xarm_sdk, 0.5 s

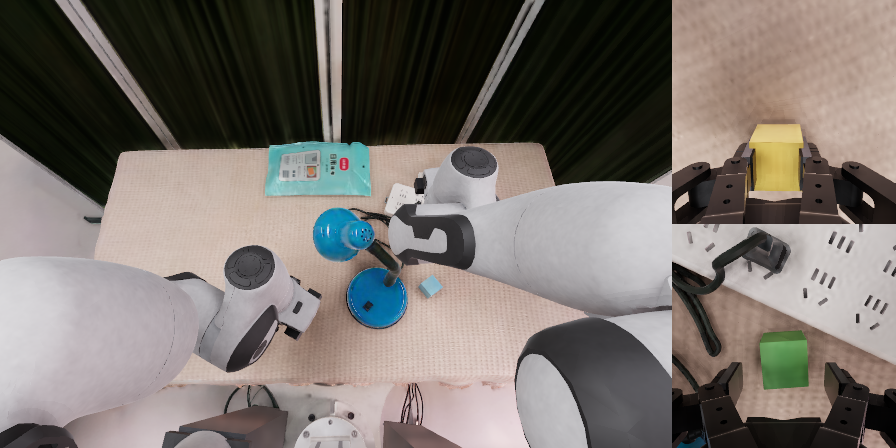R 517 -177 43, 0 0 -100, 18 -98 0, 60. L 313 135 33, -2 -1 -100, -93 38 1, 25. Camera 187 -4 840, 40 6 -92, 10 -99 -2
right.set_servo_cartesian([516.8, -177.2, 42.7, 179.8, 0.1, 10.5])
right.set_gripper_position(595)
left.set_servo_cartesian([313.5, 134.8, 33.3, 179.1, -0.7, -112.1])
left.set_gripper_position(255)

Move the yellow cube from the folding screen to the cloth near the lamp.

right.set_servo_cartesian([520.0, -176.9, 33.8, 179.8, 0.1, 10.9])
right.set_gripper_position(195)
left.set_servo_cartesian([315.3, 135.3, 32.1, 179.8, 0.0, -112.0])
left.set_gripper_position(605)
